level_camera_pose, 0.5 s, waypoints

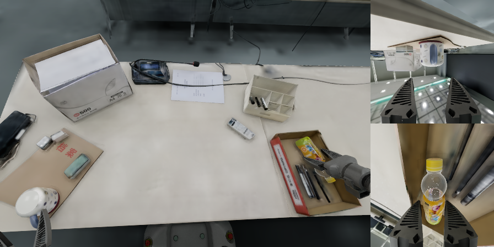R 637 720 182, 7 82 56, -88 31 -35, 78. L -493 626 -74, -49 -7 87, -87 0 -49, 118. Camera 760, 4 91 42, 100 -5 0
R659680295507582556412531465078 L377657232451493587413500451118

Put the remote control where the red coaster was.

R657669290508580559422542454079 L377657232451493587413500451120
